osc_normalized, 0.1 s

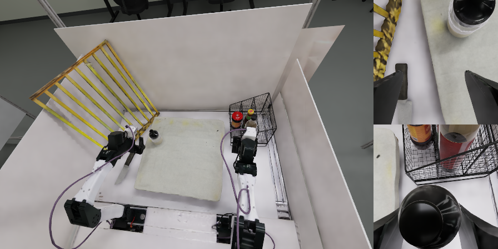R 387 -344 193, 85 -9 -52, -11 -99 0, 65. L 371 271 192, 70 -15 -69, -24 -97 -3, 89. Camera -12 -196 1064, 51 17 -84, 9 -99 -14

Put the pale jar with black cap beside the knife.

[0.000, 0.000, 0.000, 0.000, 0.000, 0.000, 0.48, 0.008, -0.061, 0.027, -0.010, -0.032, -0.014, -1.00]
